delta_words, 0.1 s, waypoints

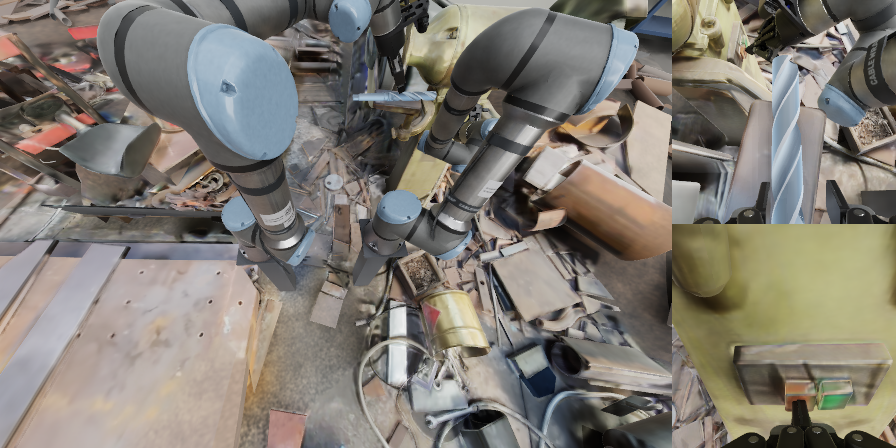R 528 646 833, 0 65 76, 100 0 0, 0. L 217 381 713, 47 88 8, 7 5 -100, 42. Camera 1366, 4 88 48, 100 -4 0

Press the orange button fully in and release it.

R up 11 near 15 cw 1 open 40 L up 17 near 9 tipaway 0 open 40
